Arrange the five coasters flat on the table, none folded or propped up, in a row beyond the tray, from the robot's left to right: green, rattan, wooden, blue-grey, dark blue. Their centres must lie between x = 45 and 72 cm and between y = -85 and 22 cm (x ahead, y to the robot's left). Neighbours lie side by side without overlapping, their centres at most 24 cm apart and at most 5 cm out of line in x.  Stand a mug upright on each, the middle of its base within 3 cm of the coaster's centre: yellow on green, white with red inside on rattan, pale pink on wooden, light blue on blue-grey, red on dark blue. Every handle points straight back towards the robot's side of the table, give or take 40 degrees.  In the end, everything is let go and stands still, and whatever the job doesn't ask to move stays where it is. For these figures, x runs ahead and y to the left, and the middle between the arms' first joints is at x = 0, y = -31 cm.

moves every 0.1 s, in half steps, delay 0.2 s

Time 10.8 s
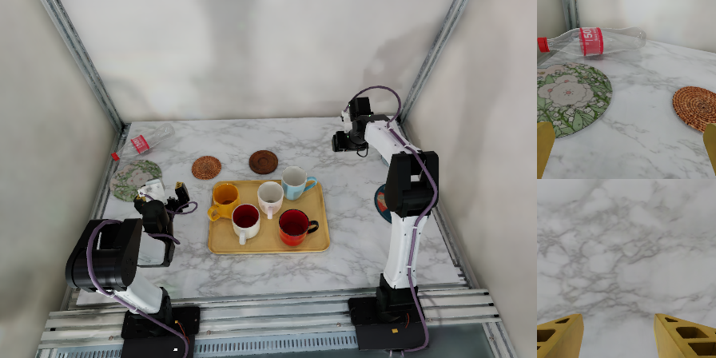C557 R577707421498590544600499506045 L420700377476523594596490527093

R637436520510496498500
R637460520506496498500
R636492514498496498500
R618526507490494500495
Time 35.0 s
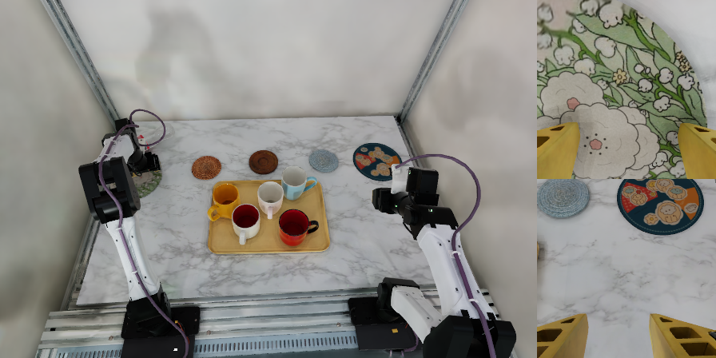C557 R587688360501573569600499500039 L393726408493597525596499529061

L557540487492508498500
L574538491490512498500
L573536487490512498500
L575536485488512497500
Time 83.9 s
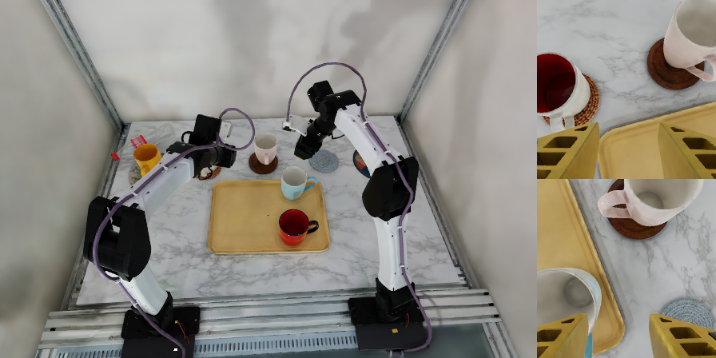C557 R528687400464592518533495594038 L466682393516574566598498479036

R494504492 L379530380492474506500
R496496494 L379536378490476506500
R498494498 L391544381486480507500
R500494500 L403554382482484507500
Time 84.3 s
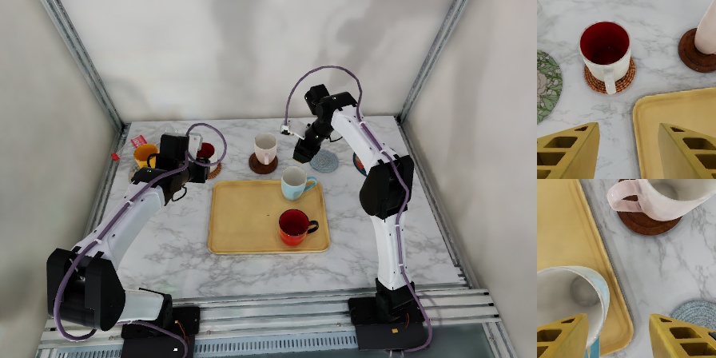C557 R527689398464593513532499595038 L448677378508569572600497492036

R500494500 L423570390476490507500
R502494500 L435584397474494505500
R502494500 L452592412472500503500
R500494500 L464594420472502503500
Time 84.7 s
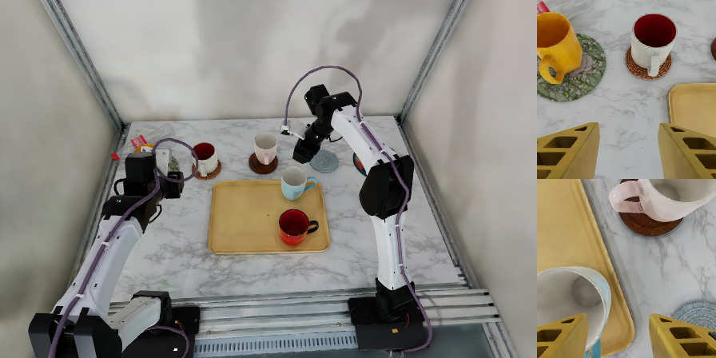C557 R527689398464592513531499595038 L433676366499565576600498502036

R502494500 L481586435474506501500
R502494500 L490580446474506501500
R500496500 L498572456476506499500
R502494500 L502566462476504499500
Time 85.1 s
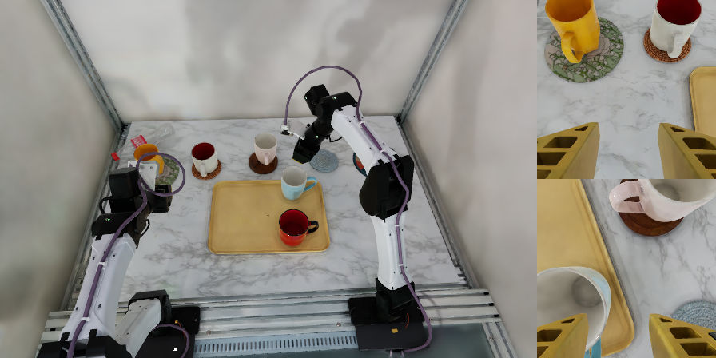C557 R527689398464592513531499595038 L427680360498566575600500503036

R502494500 L502562464476502499500
R502496500 L502558464476502499500
R502496500 L502558466476502499500
R502496500 L502558466476500499500
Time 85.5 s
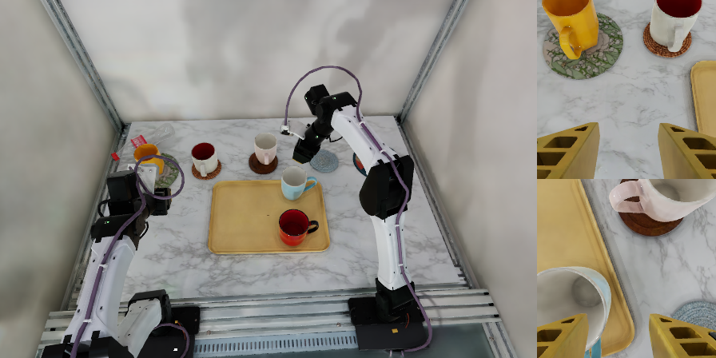C557 R527689398464592513531499595038 L427681360499567574600500502036

R502496500 L501554468480500499500
R502496500 L499538474484500499500
R502496500 L499520484490500500500
R500496500 L498504494
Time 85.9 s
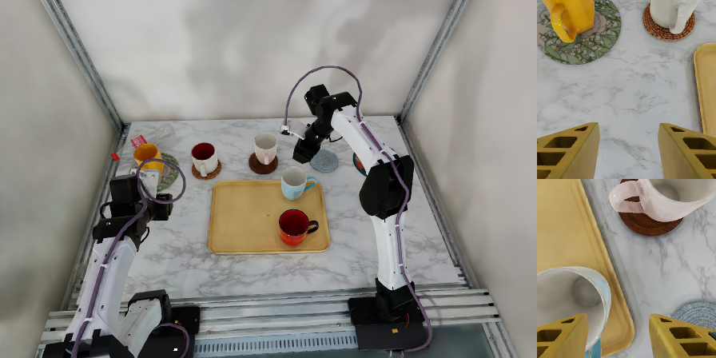C557 R527689398464592513531499595038 L427688356500573568600499501036

R500496500
R500496500 L500496502
R500496500 L500494504
L500494504
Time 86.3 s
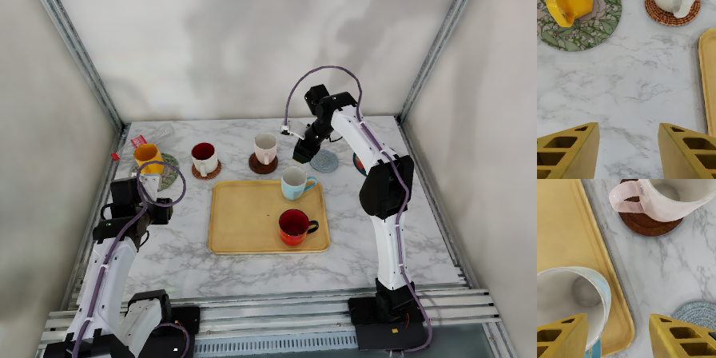C557 R527689398464592513531499595038 L427690355500575566600499501036

L500494504
L500494504
L500494504
L500494504
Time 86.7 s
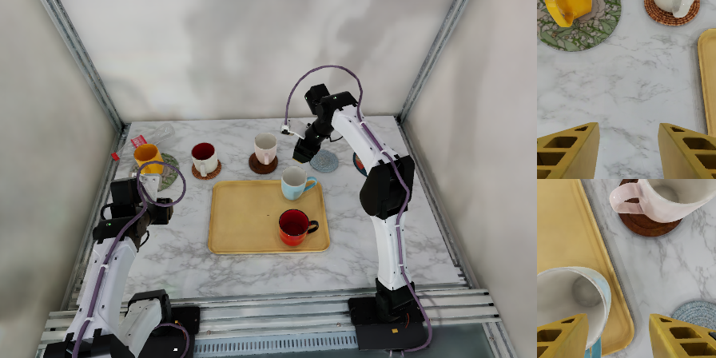C557 R527689398464592513531499595038 L427689355500575566600499501036

L500494504
L500494504
L500494504
L500494504
L500494504
L500494504
L500496504
L500496504
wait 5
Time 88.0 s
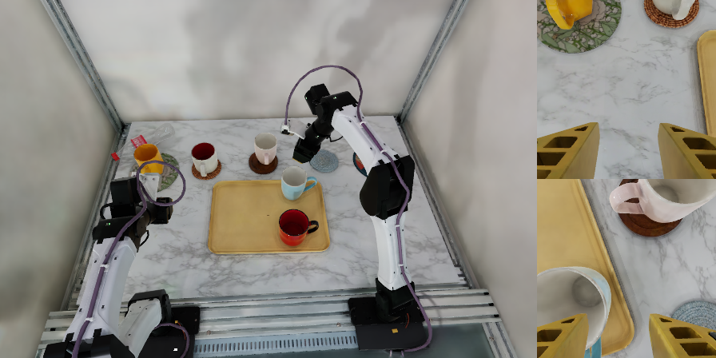C557 R527689398464592513531499595038 L427689355500575567600499501036

R496512492
R491524486
R487540481
R480544491506500502500
R484544507510500504500
R487542519512500505500
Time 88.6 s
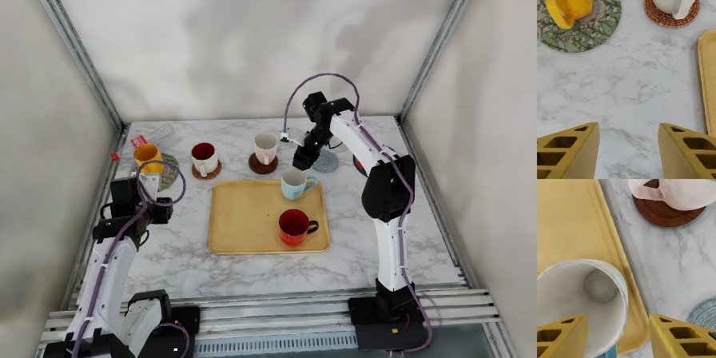C557 R527695392466594507531504595038 L427689355500575566600499501036

R491538528514502505500
R491534526512502505500
R493524524512502505500
R493514524512500505500
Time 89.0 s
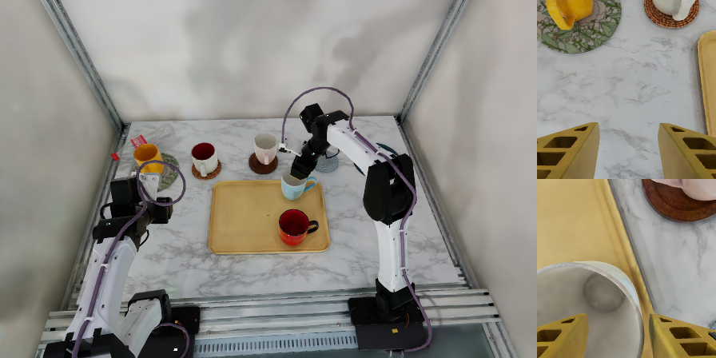C557 R526704391466594507531504595038 L427689355500574567600499501036

R493506520512500503500
R493500518510500502500
R495496514508500502490
R495494514508500502490
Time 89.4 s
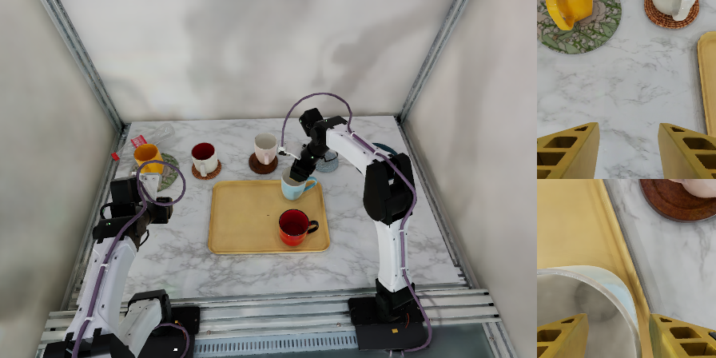C557 R526706392465593509531502595038 L427689355500574567600499501036

R495494512508500502488
R495494512508500502493
R496496510506500502500
R496496510
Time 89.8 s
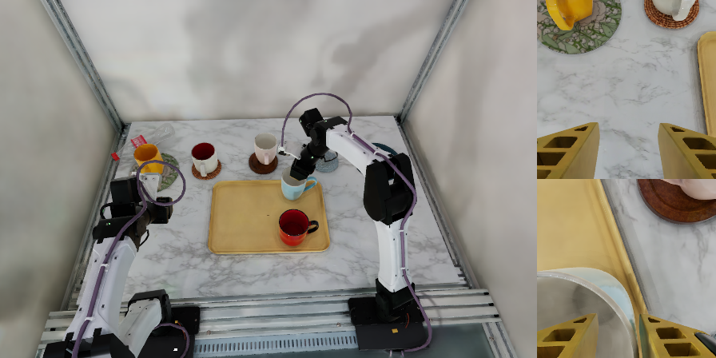C557 R526706392464593510531502595023 L427689355500574567600499501036

R498498506
R498498504
R500500502502500500477
R500500500500500500477
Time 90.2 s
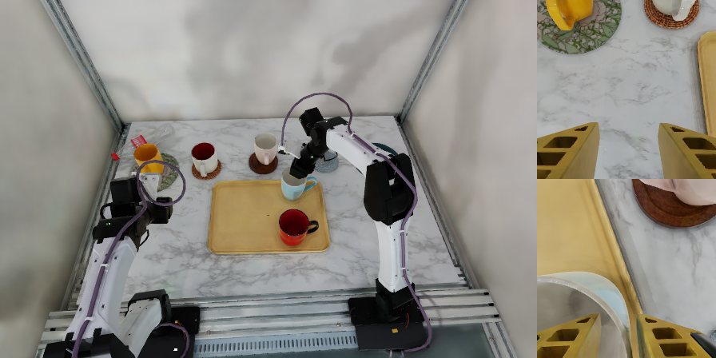C557 R525706394464592512531500595023 L427689355500574567600499501036

R500500500500500498492
R500502498500500500492
R500502500500500500492
R500484500
R500468500
R500448500
R498430502
R498432502
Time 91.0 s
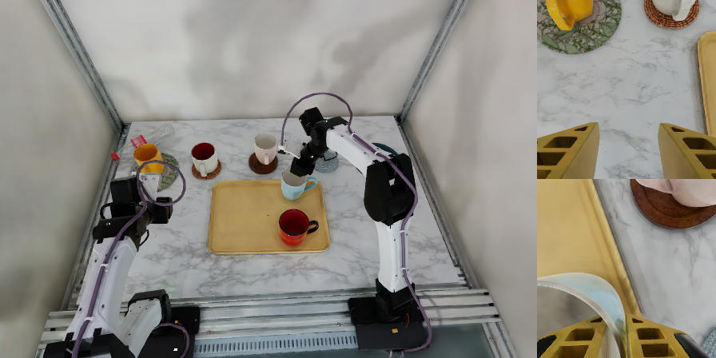C557 R525704393465593512531499595008 L427689355500574567600499501036

R498446498
R500468492
R500478492
R500482496
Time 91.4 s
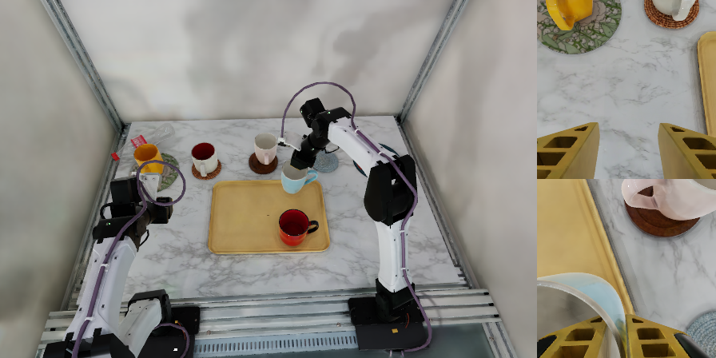C557 R525697395464592514531498595008 L427689355500574567600499501036

R498480500
R496480502
R496480504
R496484504
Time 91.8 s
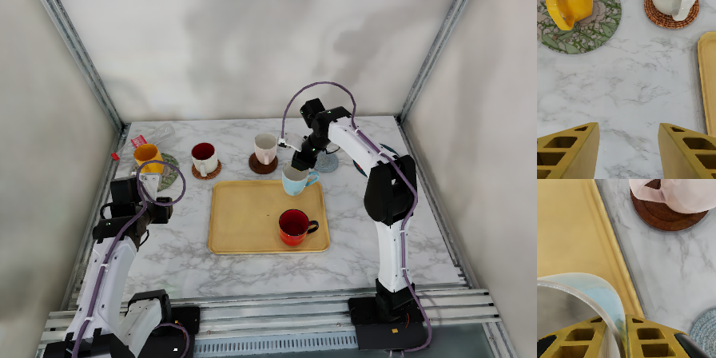C557 R526697393465593512531499595008 L427689355500574567600499501036

R498492500
hold
R498502496
hold
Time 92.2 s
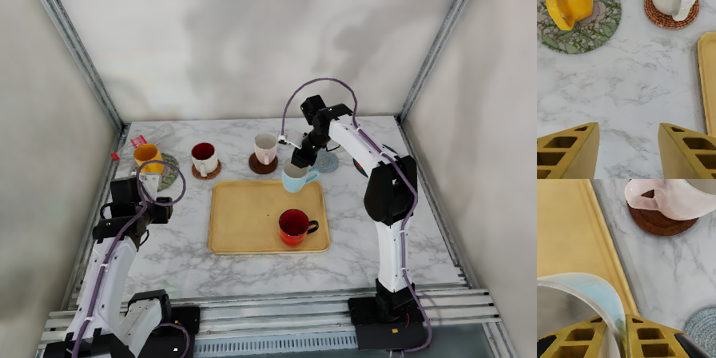C557 R525695394464592513531498595008 L427689355500574567600499501036

hold
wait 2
R510500508498512500492
R519496517498524500492
R539492530500544500492
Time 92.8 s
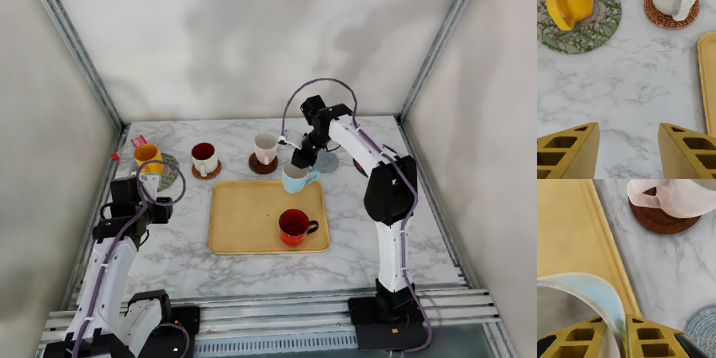C557 R525695394464593513532499595008 L427689355500574567600499501036

R556490543500558500492
R574486555504570498492
R583482564508578496492
R585478564510580496492
